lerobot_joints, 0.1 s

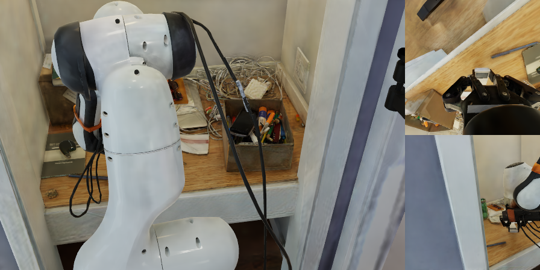R joints 11 22 -1 -129 -22 158 60, 567 102 76, 17 -9 -98, 49 87 0, 43. Camera -445 -40 961, 78 -5 -62, -7 -100 0
{"j1.pos": 11.0, "j2.pos": 22.5, "j3.pos": -0.7, "j4.pos": -128.8, "j5.pos": -21.6, "j6.pos": 158.2, "j7.pos": 59.9, "grip.pos": 49}

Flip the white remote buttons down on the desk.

{"j1.pos": 10.6, "j2.pos": 22.5, "j3.pos": -0.3, "j4.pos": -128.7, "j5.pos": -21.0, "j6.pos": 158.0, "j7.pos": 59.6, "grip.pos": 3}
